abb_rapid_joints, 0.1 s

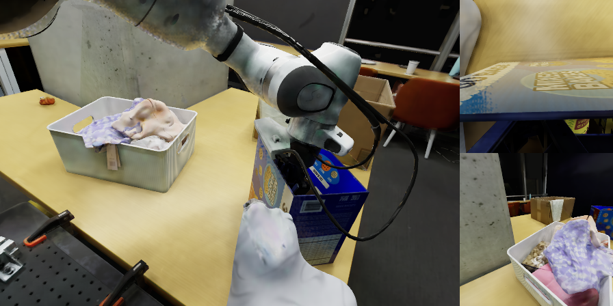R joints -16 51 -14 -72 14 112 16, 644 -295 129, -12 10 -99, 74 67 -2, 44. Camera 173 -424 544, 72 43 -54, 55 -83 7
MoveAbsJ [-15.7,50.7,-14.1,-72.0,14.1,112.3,16.0], vmax, fine, tool0;
g_MoveTo 44.1;

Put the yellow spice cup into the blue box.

MoveAbsJ [-17.6,56.4,-12.8,-65.5,14.9,111.0,14.2], vmax, fine, tool0;
g_MoveTo 3.9;
